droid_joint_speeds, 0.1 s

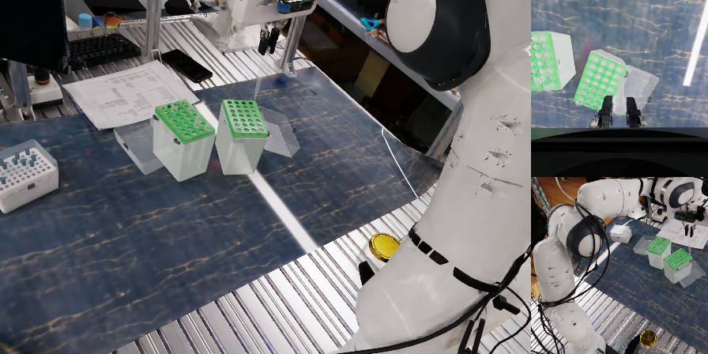R joints -8 16 -6 -98 0 114 26, 618 -154 291, -1 -1 -100, 8 -100 1, 14. Camera -51 442 774, 49 -53 -69, -55 -80 23

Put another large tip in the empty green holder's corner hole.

[0.00, 0.00, 0.00, 0.00, 0.00, 0.00, 0.00, 0.90]
